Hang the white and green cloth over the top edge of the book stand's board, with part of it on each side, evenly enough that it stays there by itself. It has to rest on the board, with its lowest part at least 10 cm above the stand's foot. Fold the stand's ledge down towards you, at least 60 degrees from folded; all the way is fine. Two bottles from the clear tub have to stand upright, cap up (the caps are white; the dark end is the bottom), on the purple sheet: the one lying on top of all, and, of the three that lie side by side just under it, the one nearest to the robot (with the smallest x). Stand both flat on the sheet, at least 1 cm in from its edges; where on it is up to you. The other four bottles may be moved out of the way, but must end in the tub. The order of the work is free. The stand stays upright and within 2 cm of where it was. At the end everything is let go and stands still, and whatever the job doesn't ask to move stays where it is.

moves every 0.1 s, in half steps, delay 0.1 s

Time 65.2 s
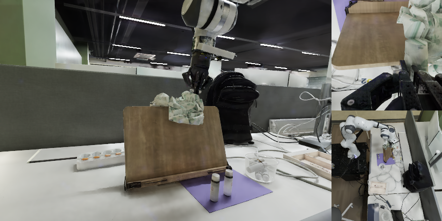C506 R531506412489599495406488468009e571403305

R496516511501492504491
R495514510501492504491
R495514510501494504491
R496514508500494503491
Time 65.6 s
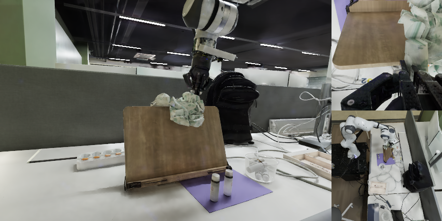C506 R531507412488599495407487467009e572403306

R495512507
R497508505
R497502505
R498496504
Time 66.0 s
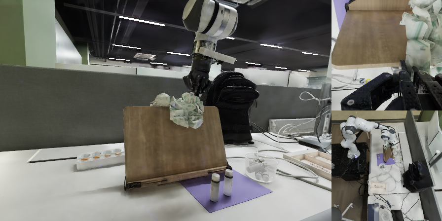C506 R531509413488599495407487465009e572404307

R497494503
R497494503
R498496501
hold
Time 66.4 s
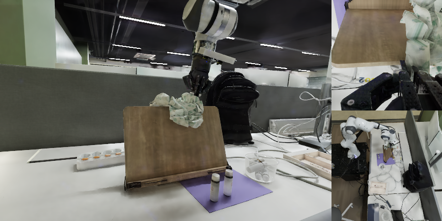C506 R531509413487599495408486464009e572404307

hold
hold
hold
hold
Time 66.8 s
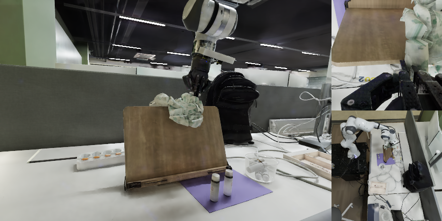C506 R530509414487599495408486464009e572404308

hold
hold
hold
hold
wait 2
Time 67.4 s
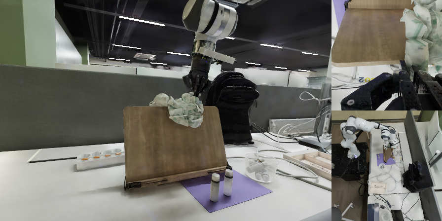C506 R531509413487599495408486464009e572404308

hold
hold
hold
hold
R500500500500502500529
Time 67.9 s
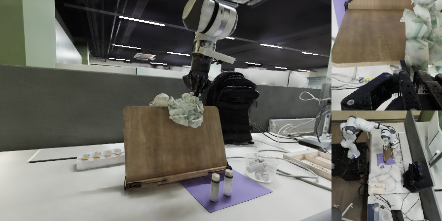C506 R531509413487599494408486464009e572404308

R500500500500502500529
R500500500500502500528
R500500500500500500519
R503476500500500500510
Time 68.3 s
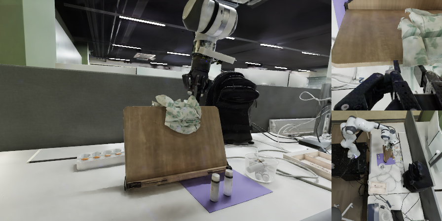C506 R531509413487599494407486465033e572404308

R506452500
R510424499
R515406495
R526394478
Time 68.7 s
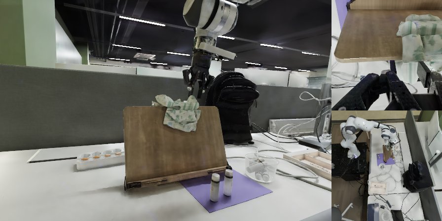C506 R532503414488599494407486465038e572404306

R534390460
R545392438
R553396423
R553410421
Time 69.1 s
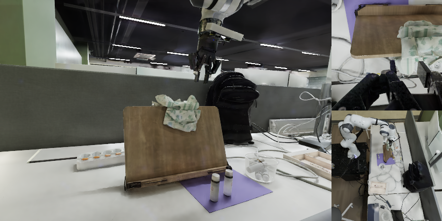C506 R537488411489599494407487467038e572400299

R550426423
R533456440
R518480459
R506498474501496504500
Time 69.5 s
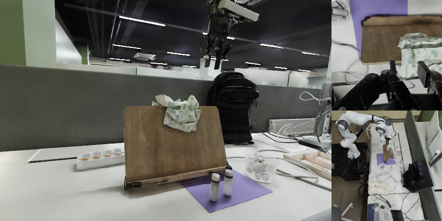C506 R544476403489599494407488467038e570397289

R500506482501496504500
R501506486502496506500
R500504487502496506500
R501500492504498505500
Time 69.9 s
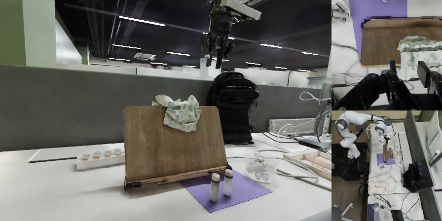C506 R544476401489599493407487466038e570396287

R502498496
hold
R498500504
R497502505
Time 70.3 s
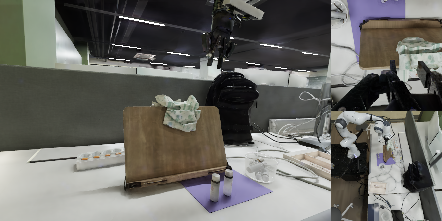C506 R544476399487599494407486465038e569396285

R497504505
R498502504
R498502504
R498500504
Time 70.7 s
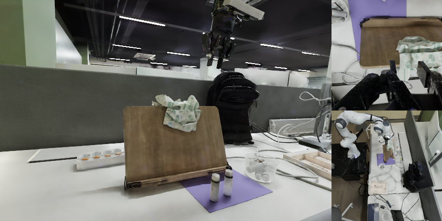C506 R545476400487599495407486465038e569396284

hold
hold
hold
hold
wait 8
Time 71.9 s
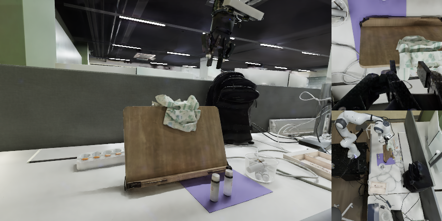C506 R544476400487599495407486465038e569396285

done
